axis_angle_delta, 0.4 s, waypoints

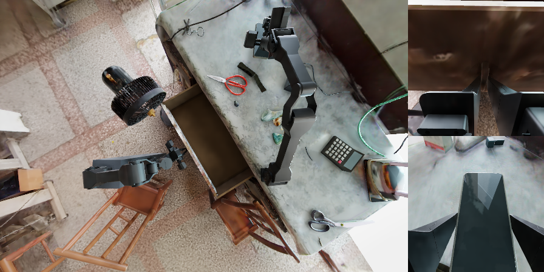R 643 -361 334, 69 -9 -72, -12 -99 0, 72. L 118 26 90, 43 -72 -54, -85 -52 1, 6. Camera 133 -78 937, 8 -1 -100, 1 -100 1

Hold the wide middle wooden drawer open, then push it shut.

right position: -4.2 10.3 0.3; rotation: -0.22 0.28 0.93 21.9; gripper: 3.1
left position: 0.0 0.2 -0.2; rotation: 0.79 0.61 0.01 0.5; gripper: 0.0
